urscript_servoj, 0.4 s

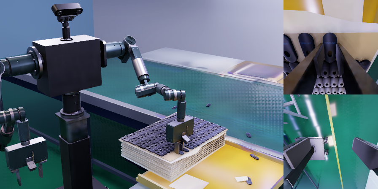R joints -70 73 101 -112 17 133 -4, 480 -424 140, 2 0 -100, -1 -100 0, 80. L joints -139 -102 116 -53 -13 102 -33, 672 234 116, 0 -2 -100, 8 -100 2, 20. Torso joints 112. Base. Camera 1658 -801 919, -73 59 -34, 63 78 0
servoj([-1.2209, 1.2717, 1.7555, -1.9472, 0.2908, 2.3168, -0.0656]) # right
rq_move(0) # right
servoj([-2.4314, -1.7855, 2.0177, -0.9318, -0.2269, 1.7851, -0.5820]) # left
rq_move(192) # left
set_torso([0.112])
set_base([0.000, 0.000, 0.0000])

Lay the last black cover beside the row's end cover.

servoj([-2.4300, -1.7560, 2.0555, -0.9442, -0.2593, 1.7796, -0.5972]) # left
rq_move(255) # left
set_base([0.000, 0.000, -0.0002])
